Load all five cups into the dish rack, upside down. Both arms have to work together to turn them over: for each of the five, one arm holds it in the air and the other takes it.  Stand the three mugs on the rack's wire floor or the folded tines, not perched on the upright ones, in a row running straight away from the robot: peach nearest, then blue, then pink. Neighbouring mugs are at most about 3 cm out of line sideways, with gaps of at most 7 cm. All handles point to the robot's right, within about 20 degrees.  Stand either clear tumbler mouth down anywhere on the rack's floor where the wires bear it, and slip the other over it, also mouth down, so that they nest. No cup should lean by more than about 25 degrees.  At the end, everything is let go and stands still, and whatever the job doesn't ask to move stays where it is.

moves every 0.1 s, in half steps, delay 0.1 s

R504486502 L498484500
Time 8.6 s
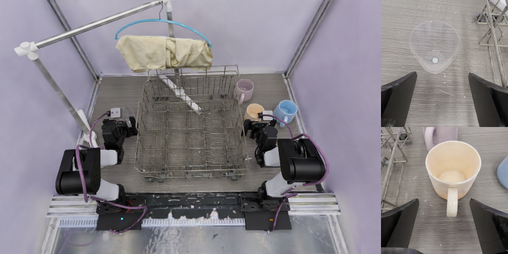C560 R576724387499527596600504500089 L421721389500532595599490504089

R510474501 L494468503
R516434505 L490426503
R525394510 L485380511
R529368514504500498500 L481354512506504503500
R531370509496498498500 L480362502501508506500
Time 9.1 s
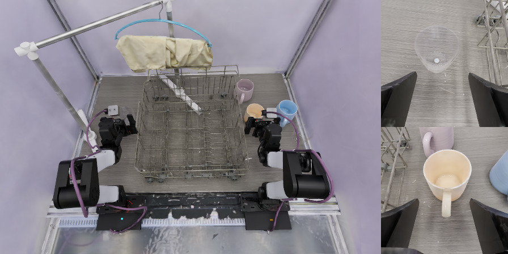C560 R578719386500527596600505499089 L420717388499535594599490505089

R540400493482500496500 L478398476485516509500
R551422482470500497500 L476424456475524512500
R561432463465502495500 L478430436473532514500
R566430450465502495500 L485428421475538514500
R556428431468500497500 L502424407481542512500
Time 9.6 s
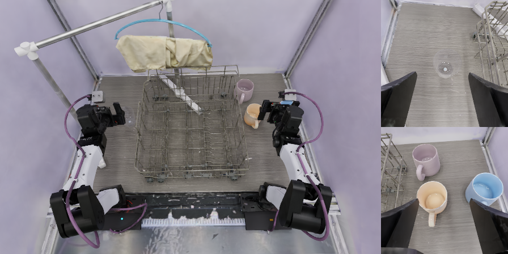C560 R591691388505529596600502494089 L412691385502536593600495500089

R545424418470498499500 L515424398483544510500
R527432415472496502500 L530432401489542507500
R511440417476496504500 L538438408490538503500
R494462434480494504500 L542456428494532501500
R488478449484492503500 L537466445496526500500
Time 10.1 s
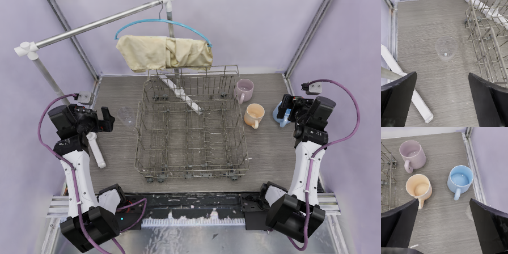C560 R602675376510541591599500488089 L411678370514543589599499485089

R485488467490492503500 L529478465498520500500
R490490481496494500500 L520480478502516500500
R491484491 L515476489504512502500
R494478497504496498500 L512474495506510501500
R496474498506496497500 L510472497508508503500
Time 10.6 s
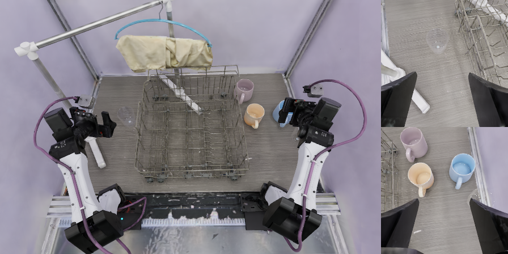C560 R601676371508548588599502490089 L414678365521546586598496478089

R496474498506496497500 L508470499508508503500
R496474500506496497500 L506474499508506503500
R498480500506498497500 L504482498506504503500
R498490500 L502492498
hold
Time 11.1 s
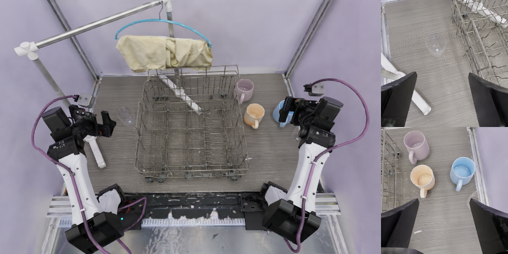C560 R600673370506545589600502492089 L415674364523544587597498475089

hold
hold
hold
R502504502
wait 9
R503500514
R504498528
R505494556
R505484578
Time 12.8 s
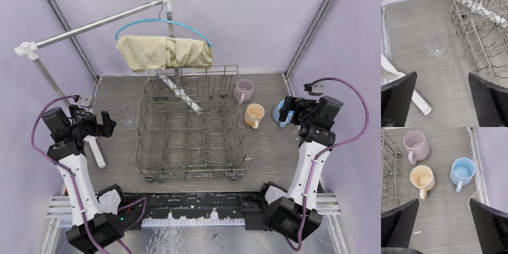C560 R601674372506547588600502492089 L415674364524543587597499474089

R499472576506500496500
R497466583510502495500
R495468583512504495500
R494468591512504497500
R494472569512504497500
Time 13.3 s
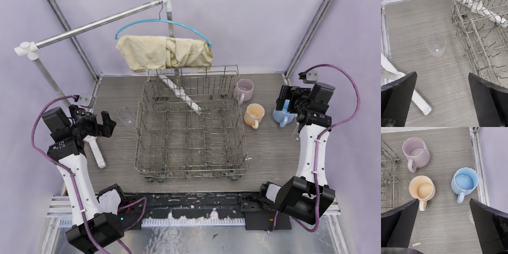C560 R600675387504548588600502494089 L415674364523543587597499475089

R493472559512506497500
R492470551512506497500
R488470553512504497500
R488476551510504499500
R489478541508504499500
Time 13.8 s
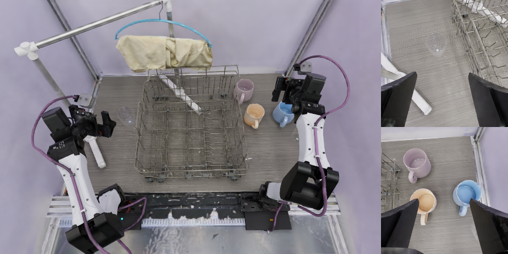C560 R599676397505546588600501493089 L415674364523544587597499475089

R491474533508504499500
R490470529508502499500
R490472527508502499500
R490476527508502499500
R488478527508502499500
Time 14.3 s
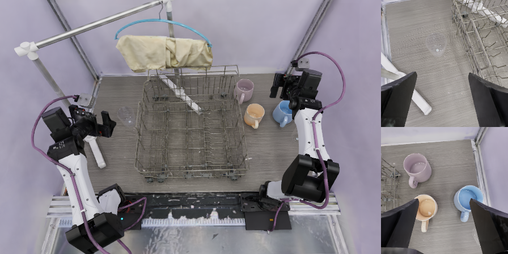C560 R599676401506546589600501493089 L415674364523544587597499475089

R488480525508502499500
R490476521508502499500
R491474517508502499500
R493472513508502499500
R493472511506502499500
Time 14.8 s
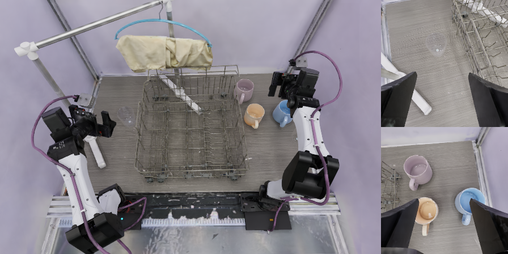C560 R598677404506545589600501492089 L415674364523544587597499475089

R493474511506502499500
R493478509
R496490502
hold
hold
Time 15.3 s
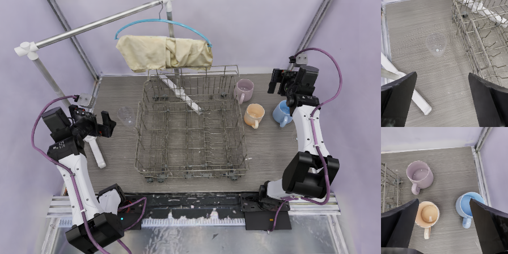C560 R597673405507543590600501492089 L415674364523544587597499475089

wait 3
R503500486498500498500
R506496471496500498500
R509494443492500499500
R515490414488502499500
R512488411488500499500
R512496401486500499500
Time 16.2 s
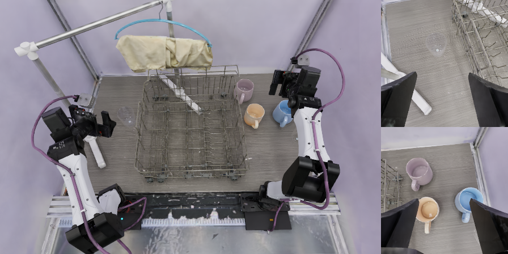C560 R598671400509544589599501490089 L415674364523544587597499475089

R505514397480498500500
R501528396476498502500
R496534388474498502500
R490540384474496504500
R486542387474496504500
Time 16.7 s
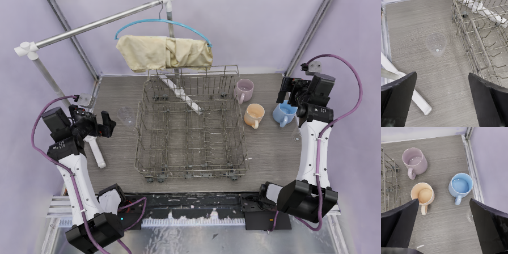C560 R600666384512547587599499486089 L415674364523544587597499475089

R482544385474496504500
R478546389474496506500
R477550396474496506500
R481548419477494508500
R480550431479494508500
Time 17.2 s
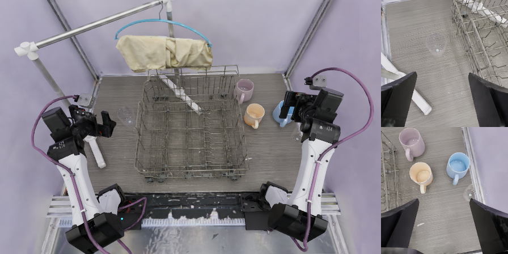C560 R599666368514552584599499485089 L415674364523544587597499475089

R481548441479494508500
R479546446481494508500
R480540450485494507500
R482538455487494507500
R485538461487496507500
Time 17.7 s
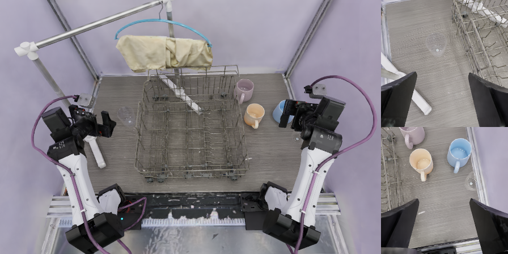C560 R597668359513557581599499485089 L415674364523544587597499475089

R485538469486494505500
R485536471486494505500
R487536471486494505500
R487536469489496507500
R488534473489496507500
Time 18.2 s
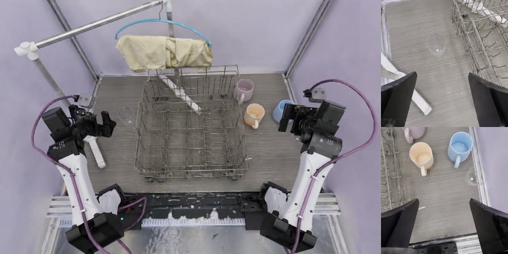C560 R596669354513559580599499485089 L415674364523544587597499475089

R488532477491496507500
R489532483491494507500
R489530487490494505500
R491530489490494505500
R491530489490494505500
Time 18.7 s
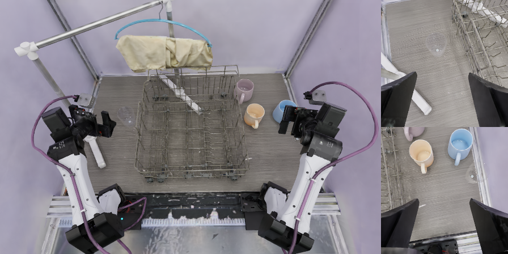C560 R595669353513560579599500484089 L415674364523544587597499475089

R493526489492496505500
R493516493494498504500
R496506496
hold
hold
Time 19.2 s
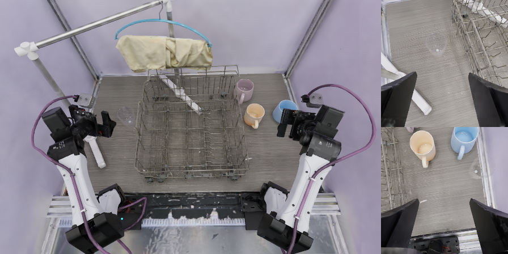C560 R594673351510563577599501486089 L415674364523544587597499475089

hold
hold
R511506513500500498460
R520514524500500498460
R538530543498502496460
R551540558499502494484
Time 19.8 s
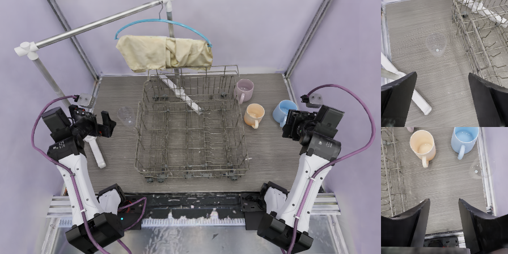C560 R594674351509563577599501487051 L415674364523544587597499475089

R560544567499502494489
R564546569501502492500
R566542569505502490500
R566540567507502487500
R553526554507502487500
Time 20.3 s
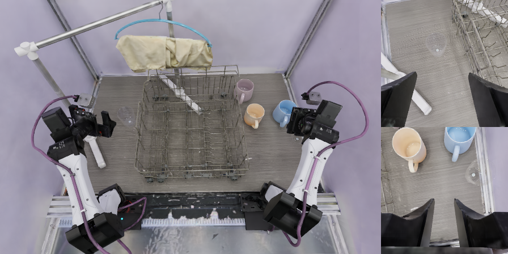C560 R603686361510569572599501485036 L415674364523544587597499475089

R554532550507502487500
R556540547507502487500
R564554549505504488500
R554546542503504490500
R549540536503502490500
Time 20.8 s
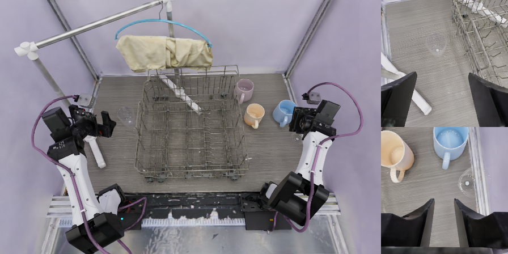C560 R611697368512569571599499485036 L415674364523544587597499475089

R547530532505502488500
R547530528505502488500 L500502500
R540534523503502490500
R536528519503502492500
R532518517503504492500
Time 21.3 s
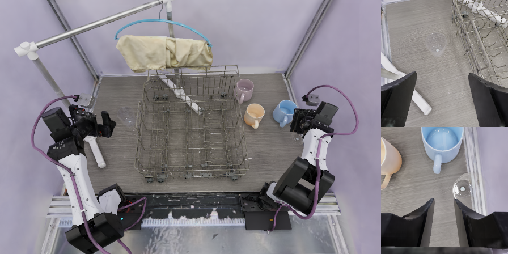C560 R617705372513570571599496485036 L415674364523544587597499475089

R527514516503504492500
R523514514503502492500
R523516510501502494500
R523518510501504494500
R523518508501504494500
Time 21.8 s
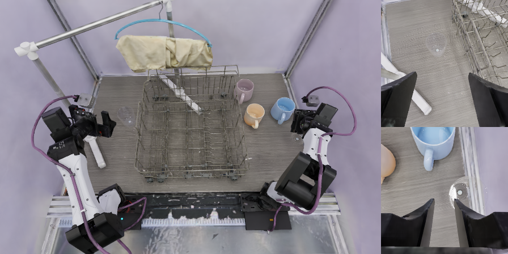C560 R619708374514569571599495485036 L415674364523544587597499475089

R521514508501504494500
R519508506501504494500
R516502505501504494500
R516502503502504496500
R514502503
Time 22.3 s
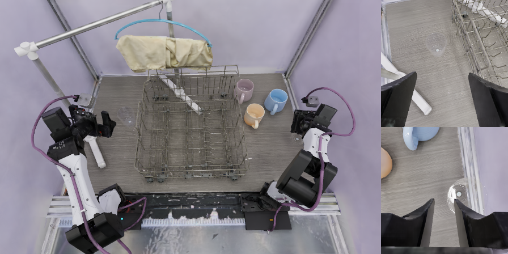C560 R620710374515569571599494485036 L415674364523544587597499475089

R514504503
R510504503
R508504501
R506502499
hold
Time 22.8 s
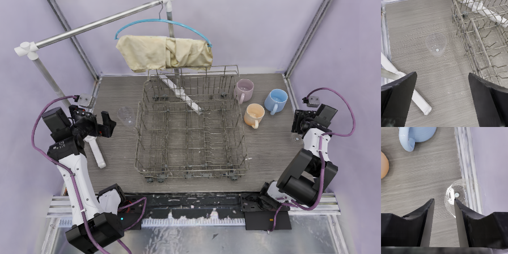C560 R622710375517568571598493484036 L415674364523544587597499475089

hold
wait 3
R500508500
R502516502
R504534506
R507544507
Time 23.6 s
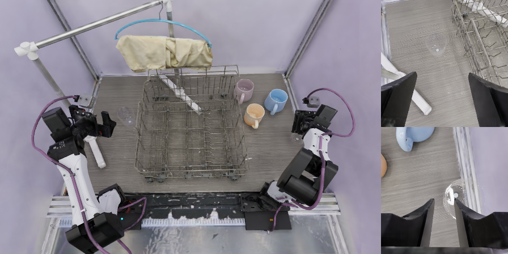C560 R622712375517568571598493483036 L415674364523544587597499475089

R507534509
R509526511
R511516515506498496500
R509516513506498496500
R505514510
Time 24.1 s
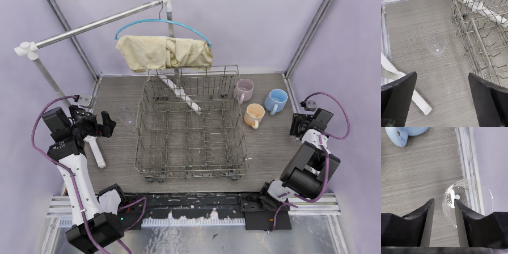C560 R623719375517569570598493483036 L415674364523544587597499475089

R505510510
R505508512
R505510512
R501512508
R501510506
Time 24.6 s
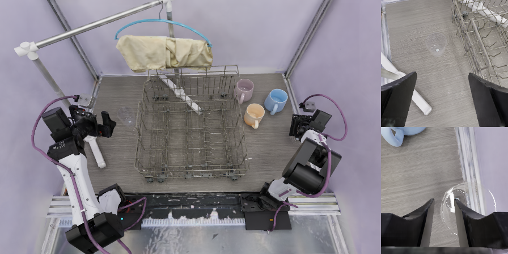C560 R624723376517569571598493483036 L415674364523544587597499475089

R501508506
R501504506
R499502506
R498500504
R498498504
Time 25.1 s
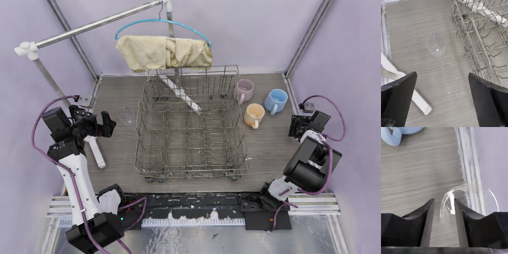C560 R625724377517568571598493483036 L415674364523544587597499475089

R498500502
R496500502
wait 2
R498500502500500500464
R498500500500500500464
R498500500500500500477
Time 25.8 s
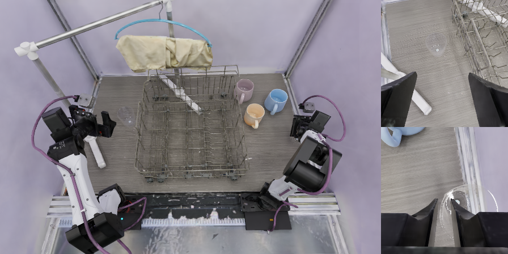C560 R625724377518568571598492483023 L415674364523544587597499475089

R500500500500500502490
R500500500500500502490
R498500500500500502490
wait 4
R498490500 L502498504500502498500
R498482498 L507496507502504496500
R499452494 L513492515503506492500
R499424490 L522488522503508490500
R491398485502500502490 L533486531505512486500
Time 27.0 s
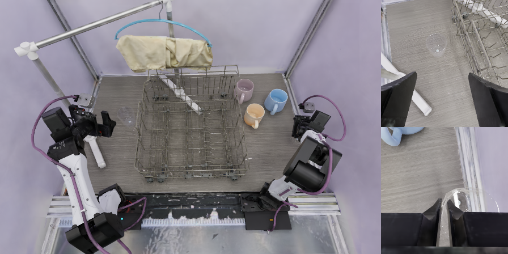C560 R624724376517570570598493483011 L415674365523543587597499475089

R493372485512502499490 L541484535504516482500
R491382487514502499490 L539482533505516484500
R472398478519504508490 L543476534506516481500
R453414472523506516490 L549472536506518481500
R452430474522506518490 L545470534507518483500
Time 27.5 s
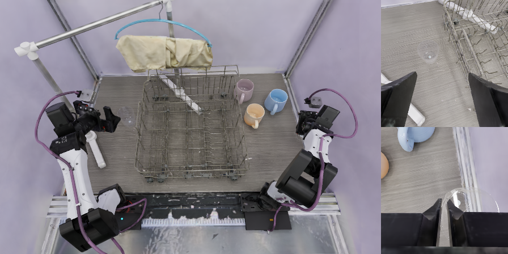C560 R622709373516567573598496482011 L420673370531540586595491470089

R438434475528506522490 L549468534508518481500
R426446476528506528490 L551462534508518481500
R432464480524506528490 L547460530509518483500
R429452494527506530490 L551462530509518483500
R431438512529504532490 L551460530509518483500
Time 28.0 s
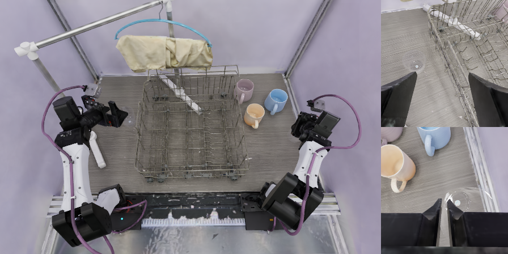C560 R611699368512557581597511478011 L427672375542535583591482462089

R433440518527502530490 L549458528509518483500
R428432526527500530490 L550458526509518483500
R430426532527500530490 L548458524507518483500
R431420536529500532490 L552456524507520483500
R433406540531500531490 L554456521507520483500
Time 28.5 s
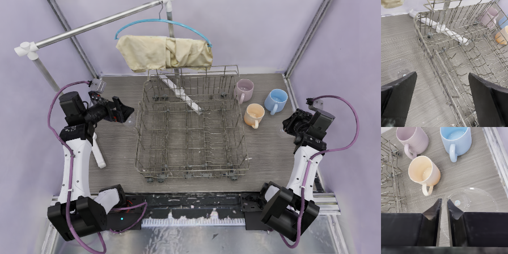C560 R601693370505550586593528478011 L434670378551531581586475456089

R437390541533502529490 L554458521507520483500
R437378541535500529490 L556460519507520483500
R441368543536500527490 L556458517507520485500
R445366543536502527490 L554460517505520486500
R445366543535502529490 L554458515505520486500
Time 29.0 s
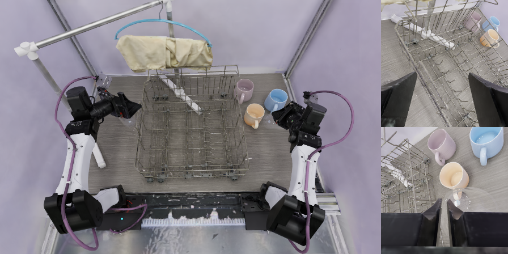C560 R588684376494543590585549483011 L442668381561526575579467448089

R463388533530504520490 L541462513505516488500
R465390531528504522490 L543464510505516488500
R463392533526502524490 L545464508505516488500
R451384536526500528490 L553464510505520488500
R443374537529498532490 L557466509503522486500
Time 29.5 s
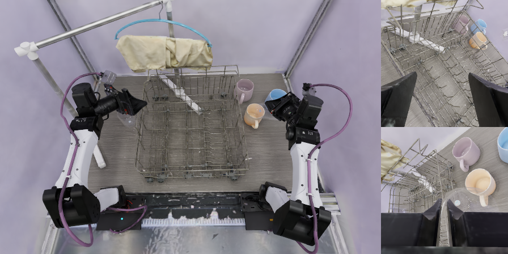C560 R577671381485533593575565489011 L450666383569521570571461442089

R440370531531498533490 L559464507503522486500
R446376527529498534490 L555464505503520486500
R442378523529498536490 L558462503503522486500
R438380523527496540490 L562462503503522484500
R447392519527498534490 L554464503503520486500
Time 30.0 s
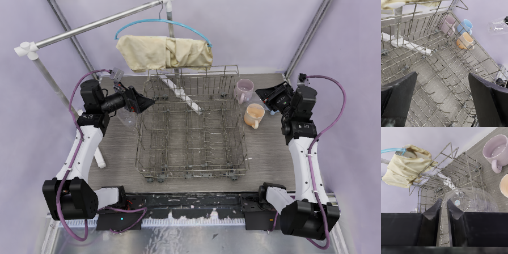C560 R565658386475523594561579497011 L459664383577517562562454436089

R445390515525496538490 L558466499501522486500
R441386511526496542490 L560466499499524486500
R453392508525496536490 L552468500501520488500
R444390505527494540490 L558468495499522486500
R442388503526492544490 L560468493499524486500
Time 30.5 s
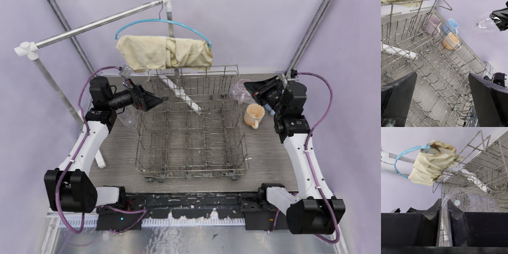C560 R554652388466515593544590502011 L468663383584513553551448431089

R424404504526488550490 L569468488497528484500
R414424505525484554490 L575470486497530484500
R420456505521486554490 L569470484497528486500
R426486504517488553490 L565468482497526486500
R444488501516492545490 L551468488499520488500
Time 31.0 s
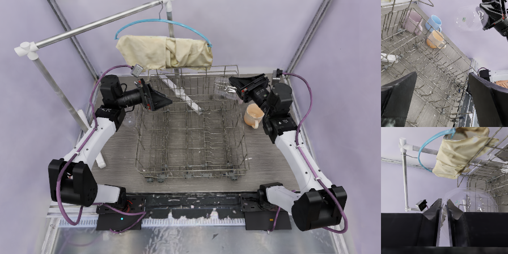C560 R537647389453500588518598509011 L480661380592508539536441428089

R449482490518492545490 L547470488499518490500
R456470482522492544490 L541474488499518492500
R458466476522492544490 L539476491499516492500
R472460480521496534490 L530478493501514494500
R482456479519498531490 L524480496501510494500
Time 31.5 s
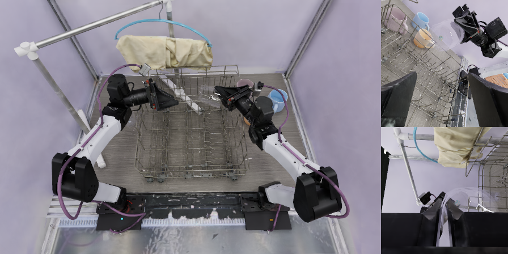C560 R525657387446492584497600507011 L486660378595504531526437427089

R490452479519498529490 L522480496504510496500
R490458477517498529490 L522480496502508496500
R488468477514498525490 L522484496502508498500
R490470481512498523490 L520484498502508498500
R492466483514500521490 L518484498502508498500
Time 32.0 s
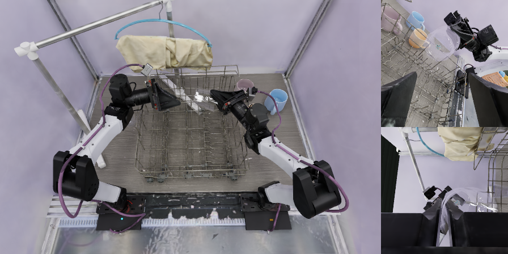C560 R521658384444485581486599509011 L488659377596503528523436427089

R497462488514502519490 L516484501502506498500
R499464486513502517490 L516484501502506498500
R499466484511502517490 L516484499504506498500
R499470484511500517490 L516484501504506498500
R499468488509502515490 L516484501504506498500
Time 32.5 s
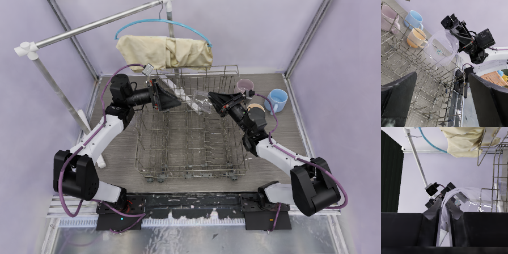C560 R520658382443482580481598509011 L489659376596503527522435427089

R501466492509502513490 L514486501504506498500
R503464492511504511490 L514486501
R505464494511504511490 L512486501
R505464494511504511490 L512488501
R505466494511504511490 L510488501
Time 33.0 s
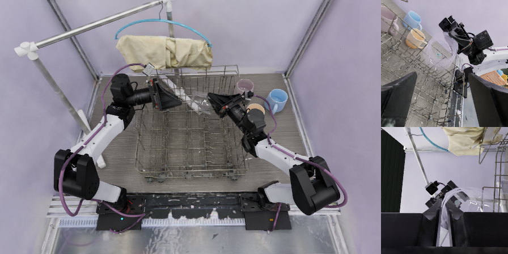C560 R519658381442480579479597509011 L490659376597502525520436426089

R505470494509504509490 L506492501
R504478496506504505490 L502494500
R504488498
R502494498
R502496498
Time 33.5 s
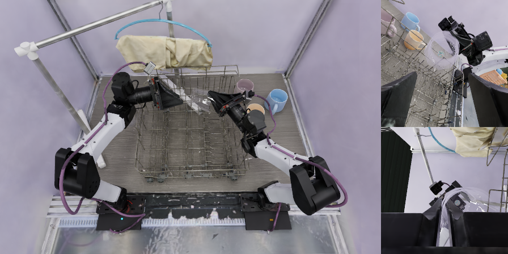C560 R519655381445475580475596513011 L491657376597501524519436425089

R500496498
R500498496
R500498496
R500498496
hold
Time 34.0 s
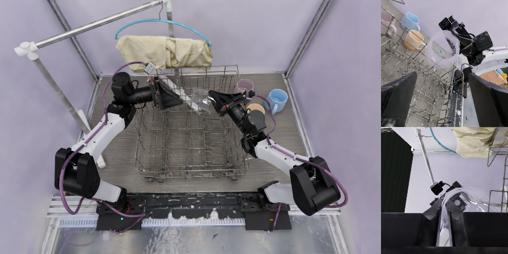C560 R520654381445474580475596514011 L491657376597501524519436425089

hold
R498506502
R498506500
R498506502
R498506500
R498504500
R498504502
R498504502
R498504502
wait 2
